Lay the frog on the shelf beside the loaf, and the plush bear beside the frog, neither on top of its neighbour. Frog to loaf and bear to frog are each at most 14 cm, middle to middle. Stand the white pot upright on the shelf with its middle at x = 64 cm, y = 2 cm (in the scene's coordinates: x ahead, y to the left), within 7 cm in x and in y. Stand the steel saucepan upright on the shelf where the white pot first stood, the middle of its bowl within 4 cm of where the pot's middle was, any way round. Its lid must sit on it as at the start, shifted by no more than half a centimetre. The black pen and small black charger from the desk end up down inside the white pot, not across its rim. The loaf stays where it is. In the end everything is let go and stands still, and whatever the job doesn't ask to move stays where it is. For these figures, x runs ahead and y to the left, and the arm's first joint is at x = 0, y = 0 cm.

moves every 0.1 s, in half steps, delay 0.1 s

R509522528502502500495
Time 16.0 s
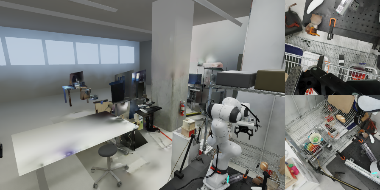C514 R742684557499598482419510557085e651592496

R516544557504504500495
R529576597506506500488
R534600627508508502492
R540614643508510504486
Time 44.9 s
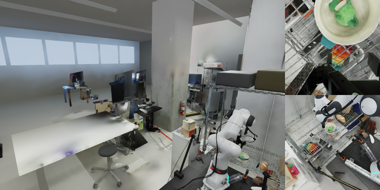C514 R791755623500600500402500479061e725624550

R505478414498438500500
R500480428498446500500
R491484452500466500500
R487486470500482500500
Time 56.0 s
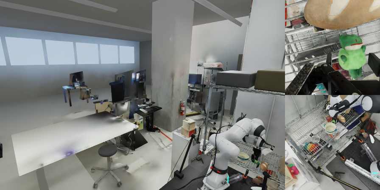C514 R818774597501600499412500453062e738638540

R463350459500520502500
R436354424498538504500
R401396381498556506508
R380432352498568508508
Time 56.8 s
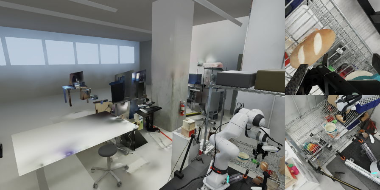C514 R802752568496600492400496505073e723612530

R370486350502582500505
R372482352502582498500
R374480356502582496500
R374480360502584494500
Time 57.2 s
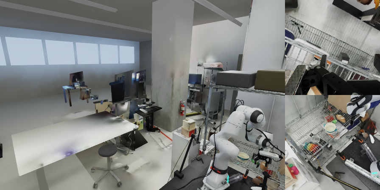C514 R787753545491599492411496545078e715604524

R384480375504578494500
R391480389504572494500
R409480411504560494500
R424482430504550492500
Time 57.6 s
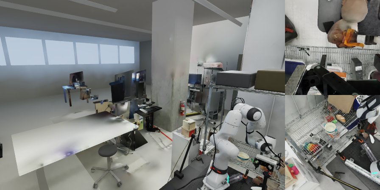C514 R773752526489599494434497575078e707598519

R447484460504532492500
R464486483504520494500
R478488497504510494500
R486488502504506494500
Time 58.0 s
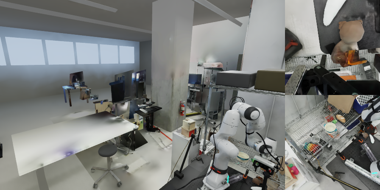C514 R768751520489599495443498582078e702596516

R488490502504504494500
R488492502504504494500
R488492502504502496500
R490492500
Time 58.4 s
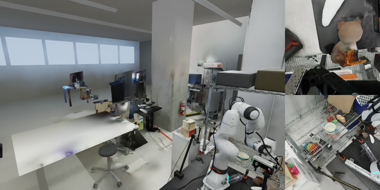C514 R767751521491600496445498583078e701595516

R496494500
hold
hold
hold
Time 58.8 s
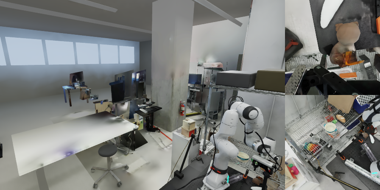C514 R766749521492600497445498584078e699594516

R502504500
R502504500
R502504500
R502504500
